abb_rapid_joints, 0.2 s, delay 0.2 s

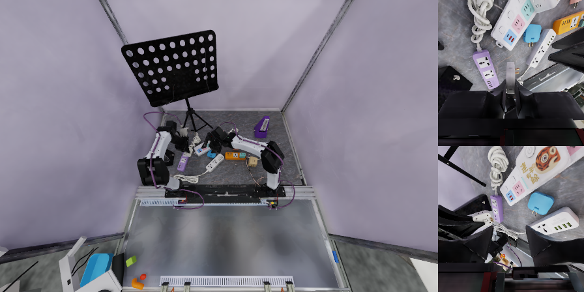R joints 51 111 86 -26 -7 67, 271 120 133, 29 57 -77, -13 -77 -62, 80. L joints 3 85 68 -66 25 16, 251 257 143, 14 -42 -90, -28 -89 37, 16. Camera -151 35 941, 48 0 -88, 0 -100 -1
T_ROB_R: MoveAbsJ [50.5,110.7,85.7,-25.7,-7.0,67.1], vmax, fine, tool0;
T_ROB_R: g_MoveTo 79.9;
T_ROB_L: MoveAbsJ [3.2,85.1,68.3,-65.7,24.5,16.5], vmax, fine, tool0;
T_ROB_L: g_MoveTo 16.1;

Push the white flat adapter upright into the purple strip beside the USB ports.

T_ROB_R: MoveAbsJ [48.9,105.3,76.0,-8.9,-17.4,66.3], vmax, fine, tool0;
T_ROB_R: g_MoveTo 78.7;
T_ROB_L: MoveAbsJ [5.9,88.5,72.0,-67.4,40.3,15.4], vmax, fine, tool0;
T_ROB_L: g_MoveTo 0.8;
